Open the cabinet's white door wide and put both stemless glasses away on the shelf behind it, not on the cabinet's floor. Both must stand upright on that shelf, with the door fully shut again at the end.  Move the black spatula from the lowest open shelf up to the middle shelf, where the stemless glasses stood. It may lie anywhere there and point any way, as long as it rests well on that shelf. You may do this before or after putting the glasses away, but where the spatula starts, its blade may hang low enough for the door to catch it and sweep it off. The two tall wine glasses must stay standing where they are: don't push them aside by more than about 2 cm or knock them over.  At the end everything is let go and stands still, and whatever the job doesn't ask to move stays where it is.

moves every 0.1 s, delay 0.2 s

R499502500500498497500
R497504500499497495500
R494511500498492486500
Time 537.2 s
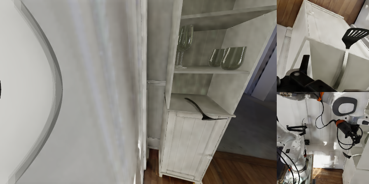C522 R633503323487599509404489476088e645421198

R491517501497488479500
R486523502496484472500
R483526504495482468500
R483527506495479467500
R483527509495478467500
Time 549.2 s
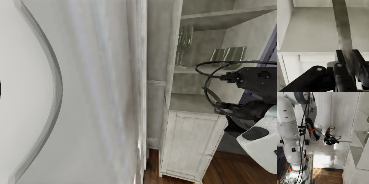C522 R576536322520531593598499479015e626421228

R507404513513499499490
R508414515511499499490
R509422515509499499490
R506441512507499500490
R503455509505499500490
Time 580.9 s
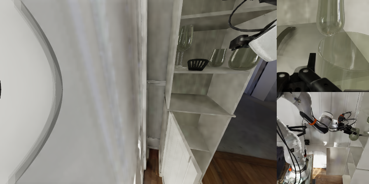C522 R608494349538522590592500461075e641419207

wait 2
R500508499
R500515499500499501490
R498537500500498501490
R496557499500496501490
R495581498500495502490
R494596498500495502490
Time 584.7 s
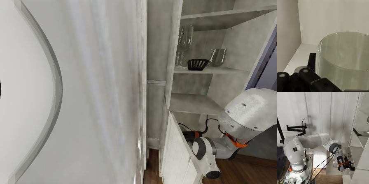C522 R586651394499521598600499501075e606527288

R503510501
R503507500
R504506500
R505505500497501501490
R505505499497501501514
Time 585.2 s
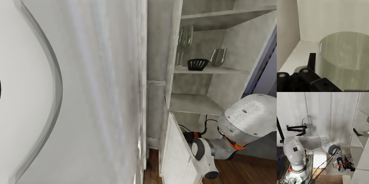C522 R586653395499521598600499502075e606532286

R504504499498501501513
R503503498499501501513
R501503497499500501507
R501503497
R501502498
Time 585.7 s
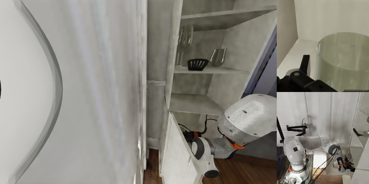C522 R587654395500522598600499501088e606532286

R501501498
hold
hold
hold
hold
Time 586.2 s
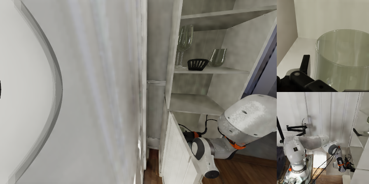C522 R587654395500523597600500501088e606532286

R500498497
R500496495
R500489488
R500482482
R500473473
R501467466500501500500
R505460454500503500500
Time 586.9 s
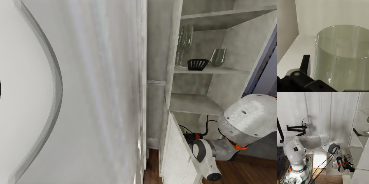C522 R587653391499523597600500501088e603528286

R509455444499506500500e469433498
R512449434499508499500e469427494
R514443426499509499500
R515431430500508499500
R516421436500508500500
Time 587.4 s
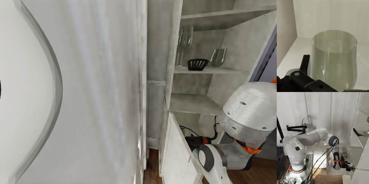C522 R590643374505522597600500495088e594510285

R518406449499507500500
R518396459499507500500
R517388466499506500500
R517384470500506500500
R515384473500505500500
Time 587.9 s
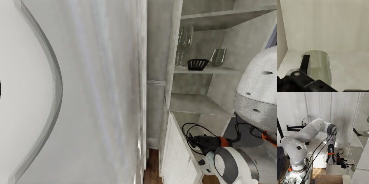C522 R595615358513522597599500487088e590482279

R514385475499505499500
R512386479498504498500
R512387482498504498500
R512386485498503497500
R513386486498503497500
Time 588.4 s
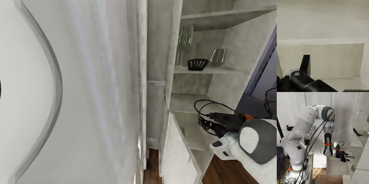C522 R600577352520520596598502479088e602448266

R514386486498503497500
R514386486498503497500
R515387486499503497500
R516387487499503497500
R515391492499503497500
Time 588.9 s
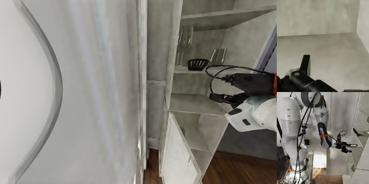C522 R604539350525521594596502474088e625425243

R515394497499504497500
R514407510499505497500
R514420522499506497500
R515443540499506496500
R517461554499507496500
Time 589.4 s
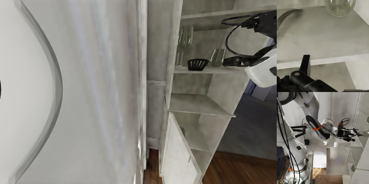C522 R608504351531521593594504467088e646418222

R519479566498508495500
R520492574498508495500
R519500578497507495500
R518504579498507495500
R516504573498505495500
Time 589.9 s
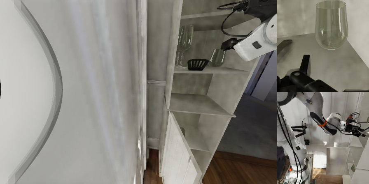C522 R617495369540521589591504458088e644419226

R514504567498504495500
R509502553499503496500
R506500541499502496500
R502498527499500497500
R499496518
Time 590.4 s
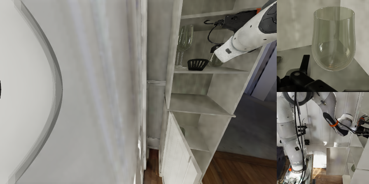C522 R623498388547521586588502452088e635421241

R499495512
R499494510
R499494509
R500494509
R500495508
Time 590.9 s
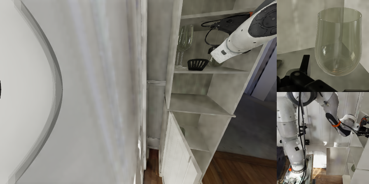C522 R623499391547521586588502452088e633422244

R499497505
R498499503
R498500500
hold
hold
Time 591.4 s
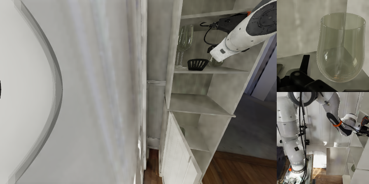C522 R623497393546521586588500453088e633423245

hold
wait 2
R502499501500502500500
R503499503
R506499510500504500500
R508500516501506499500
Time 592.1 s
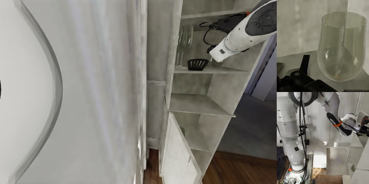C522 R623497393547522586588500452088e632423246

R511501524501508499500
R513501529501509499500
R513502531501510499500
R514502531501511498500
R514503528501512498500
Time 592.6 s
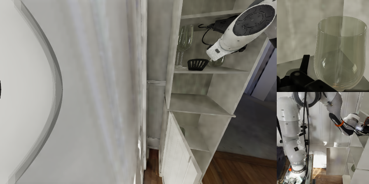C522 R627498399554523581583500445088e630425251

R514504526501513498500
R513504523501512498500
R512503522501511498500
R510501518502508498500
R509499516502506498500
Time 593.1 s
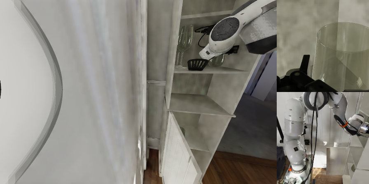C522 R632500407565523573575500433088e625430260

R507498511502504498500
R506497508501503498500
R504496504
R503496502
R502496501
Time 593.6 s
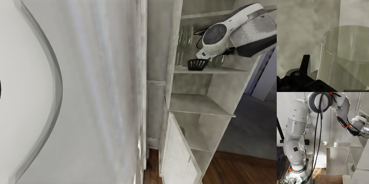C522 R634501411568523570572500430088e623434264

R502496501
R502497501501501499460
R502497501501501499460
R501498501501501499460
R500499500501500499460
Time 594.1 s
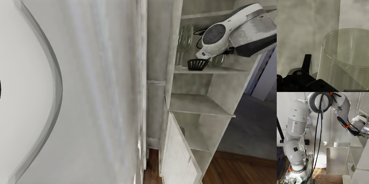C522 R635500411568522570571500430077e623434264

R499498500501500499460
R499497499501499500460
R497495497501498500490
R495493494501496500490
R492491488501492500490
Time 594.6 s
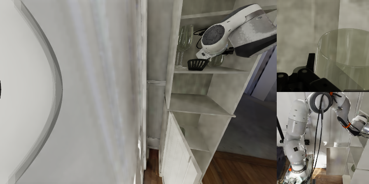C522 R635500411569521569571499430077e623434264

R489490482501488500490
R486491473501484501490
R485492464501481502490
R483494456501480503490
R481495449500480503490
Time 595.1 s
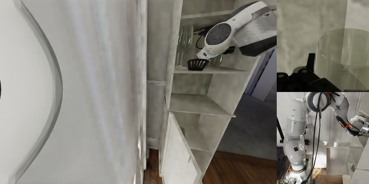C522 R630499409561520577579497438077e625431260

R479495442500481504490
R476495438500483504490
R474494432501486504490
R472493428501488504490
R471491424501489503490
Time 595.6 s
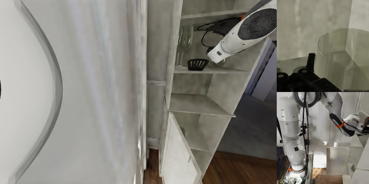C522 R623498394545521587589497455077e633423246

R472489421502491503490
R475487417503493502490
R478487415503494502490
R482488418503495502490
R486489423502495501490
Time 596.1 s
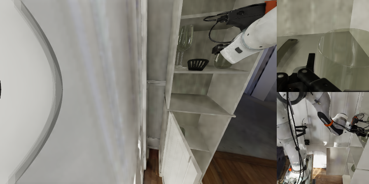C522 R611497371536522591593498464077e641419229

R492490439502496500490
R497491453502497500490
R502492469
R503493480
R503493486
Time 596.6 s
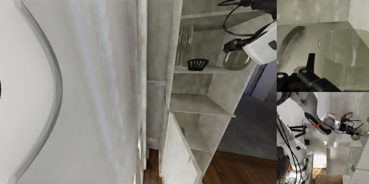C522 R606496352532522592595500468077e649419216

R502494489
R501494490
R501494490
R501495491
R502496494
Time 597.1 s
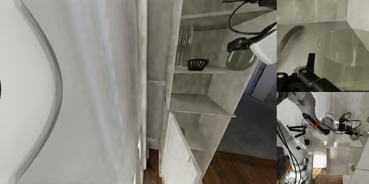C522 R606495350531521592595500468077e651419214

R502497497
R502499499
hold
R500501502
R500501502
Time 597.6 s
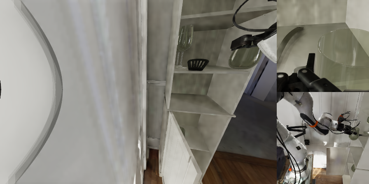C522 R607494348531521593595500468077e653420211

R500501502
R500501502
R499501502
R499501502
R499501502
R499501502
R499509502
R499516502
R499537501
R500555501500498501490
R500576501501497501490
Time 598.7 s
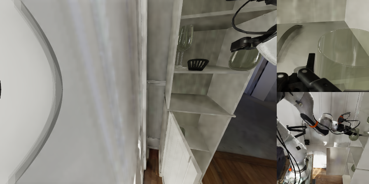C522 R607498348532522592595498468077e650419214

R501590501502496501490
R501598501502496502490
R499602502502496502490
R498602503502496502490
R496603504502496502490
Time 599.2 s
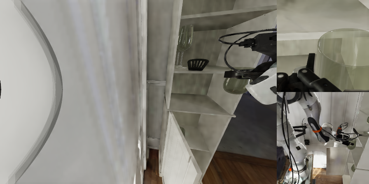C522 R609528347529522593596497471077e636421231

R494603506502495503490
R493604507502495503490
R493605507502495503490
R493606507503495502490
R493606508503495502490
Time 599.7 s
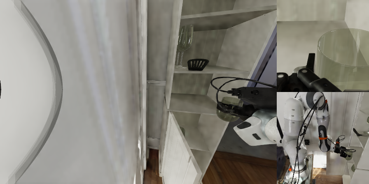C522 R611564346526523594597497474077e613436258

R494606509503496502490e453600558
R493604511503497503490e463603549
R493603514503498503490
R494601517502499503490
R495599519503499503490
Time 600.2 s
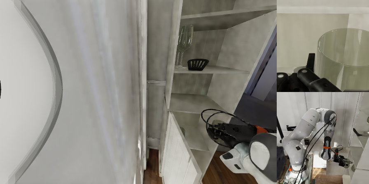C522 R609601346523523595597497477077e597466278

R497593522503500502490
R498589525503500502490
R502574535503500502490
R506561544503499502490
R511545556
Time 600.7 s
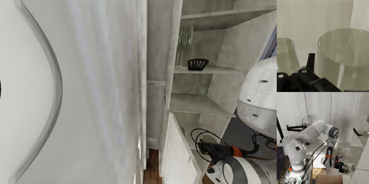C522 R608634352525523594597498475077e594497286

R515533565
R516525567500499499490
R515521566
R511520557
R508521549500497499490
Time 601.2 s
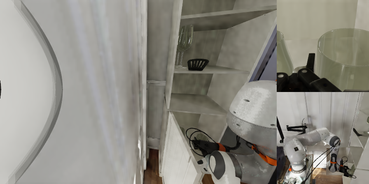C522 R614646372527521594596500472077e601514289

R505522536500496499490
R502522527500496499490
R498520517500496499490
R496517512500496499490
R495513508500495499490
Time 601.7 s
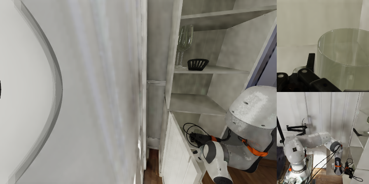C522 R618652385528521593596501471077e608523291

R495510507500496498490
R496506506499496498490
R497504506499496499490
R497502505499496499490
R498502504499496499490
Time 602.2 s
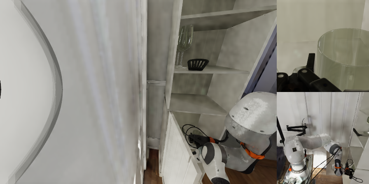C522 R617655386528521594596501471077e609527290

R498502503499496499514
R498502503499497499512
R498502501500498499512
R498502500500498500505e504501501
R498503498e504501501
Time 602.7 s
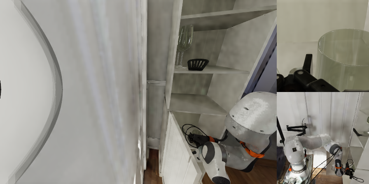C522 R617655387526521594596500474089e609528290

R499502498
hold
hold
hold
hold
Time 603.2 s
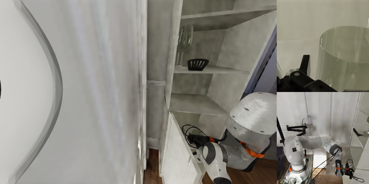C522 R617656387524521595597500475089e610528290

R501498500
R501498500
hold
hold
hold
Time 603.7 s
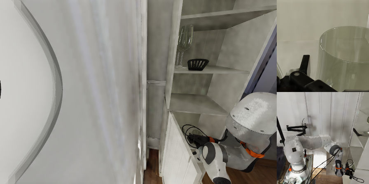C522 R617655387525521595597500475089e610528290

hold
R499498497
R499496494
R497490487
R495484481
R491476472498500500500
R488469466
R482463457495499502500
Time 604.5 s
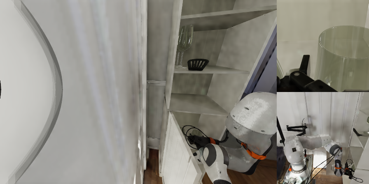C522 R616654383525520595597499475089e609525290

R479458451493499503500
R476451443489498504500
R474445438487498505500
R475435435485498506500
R478429433483499506500
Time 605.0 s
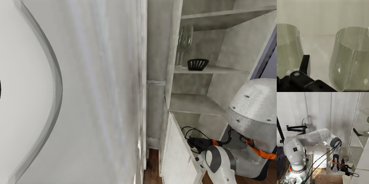C522 R604644369520528594598498480089e602506290

R482421434482500506500
R486416434482500505500
R488412434482500504500
R490411433483500502500
R490411433484500502500
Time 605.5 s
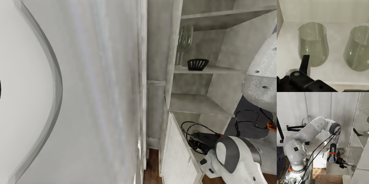C522 R592621349513547587599501485089e601474284

R490412433485499501500
R487417433486499501500
R485421434487499501500
R476433435490500502500
R469444437491500502500
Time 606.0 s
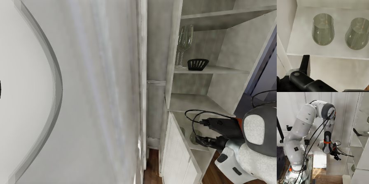C522 R583594328509563577599499489089e608443267

R460458438493501502500
R453469441494502501500
R451481447495502501500
R450490454496502501500
R457502467497502501500
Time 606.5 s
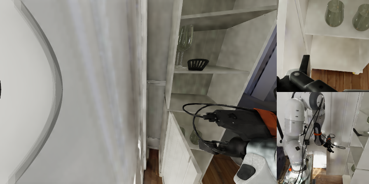C522 R566579306508569572600499490089e612430250

R462513478498503501500
R474529487498504501500
R484542492498504500500
R492549495497505501500
R495550497498505502500
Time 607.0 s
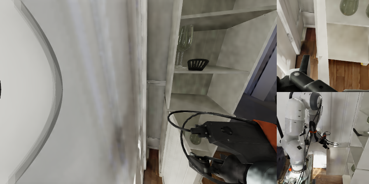C522 R554581297507570572600498493089e606432248

R496540499499504503500
R497531500500504503500
R497519501500504503500
R496510501501504503500
R496505501501503503500
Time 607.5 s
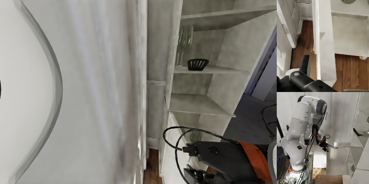C522 R554594296508571570600497491089e599440255

R497503500501503504500
R498503500501503504500
R499503500501503503500
R499503499500503502500
R498503499
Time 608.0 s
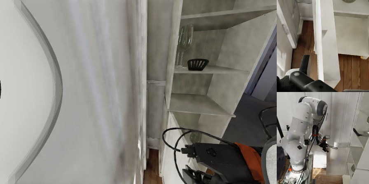C522 R553594296508571570599498490089e597442256

R499502499
hold
hold
R501501499
R501501498
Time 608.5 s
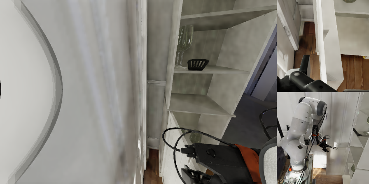C522 R552595296508570571599500489089e596442256

hold
hold
hold
hold
hold
hold
